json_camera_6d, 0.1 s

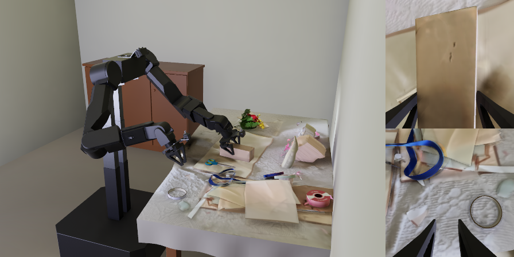R -45 148 1582, 53 84 7, -39 32 -86, 29. L 226 107 1884, 48 80 37, -49 59 -64, 72. Camera 795, 0 -94 -34
{"right": {"position": [-0.045, 0.148, 1.582], "rotation": [0.753, -0.430, -0.498, -0.388, 0.320, -0.864], "gripper": 0.029}, "left": {"position": [0.226, 0.107, 1.884], "rotation": [0.728, -0.122, -0.675, -0.492, 0.592, -0.638], "gripper": 0.072}}

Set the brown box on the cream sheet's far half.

{"right": {"position": [-0.045, 0.149, 1.582], "rotation": [0.753, -0.430, -0.498, -0.388, 0.321, -0.864], "gripper": 0.030}, "left": {"position": [0.226, 0.096, 1.882], "rotation": [0.726, -0.120, -0.678, -0.496, 0.591, -0.636], "gripper": 0.068}}
